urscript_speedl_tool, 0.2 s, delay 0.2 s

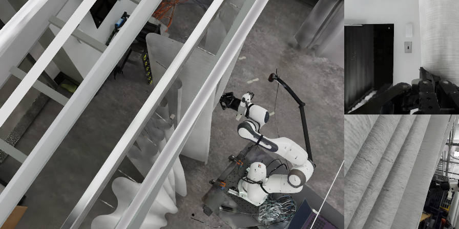R 288 2271 761, -78 37 50, -54 0 -84, 5. Camera 2854, 0 96 27, 100 0 0

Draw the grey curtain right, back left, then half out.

speedl(in_tool([0.000, 0.000, -0.003, -0.01, 0.00, -0.01]), a=5)
rq_move(255)
